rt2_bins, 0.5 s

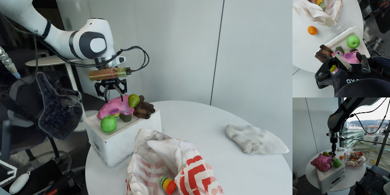R 502 180 297, 3 2 -100, -80 60 -1, 70. Camera 196 -383 596, 61 67 -43, 71 -70 -8

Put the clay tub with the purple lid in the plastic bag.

0 130 150 129 128 129 141 53
